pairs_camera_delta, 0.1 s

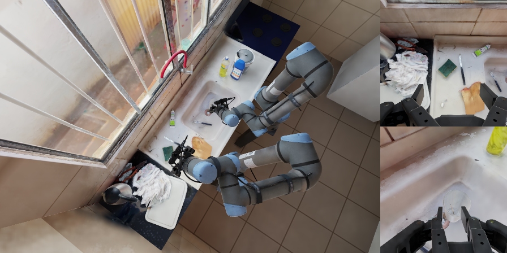R 182 -155 1366, -21 -41 89, 95 -31 9, 31. L -62 160 940, -40 -2 92, 52 -83 21, 88. Camera 1474, 0 -27 -96

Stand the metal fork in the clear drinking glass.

R: position x=-6 y=+31 z=+1 rotation rx=-10.2 ry=+8.7 rz=+29.4 grip=+8
